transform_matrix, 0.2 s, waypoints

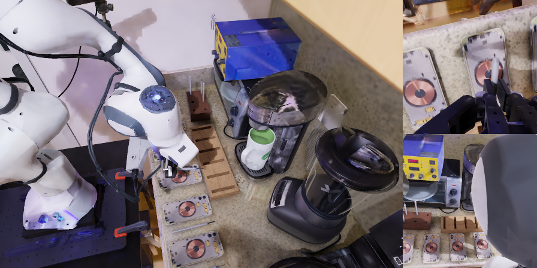R 338 -8 92, 3 16 -99, 20 97 16, 8. Camera 324 -455 749, 15 65 -75, 97 -23 0
matrix: -0.979 0.201 0.027 0.338 0.203 0.966 0.159 -0.008 0.006 0.162 -0.987 0.092; gripper: 0.008

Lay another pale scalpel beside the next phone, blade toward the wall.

matrix: -1.000 -0.019 0.004 0.328 -0.018 1.000 0.004 -0.051 -0.004 0.004 -1.000 0.040; gripper: 0.000
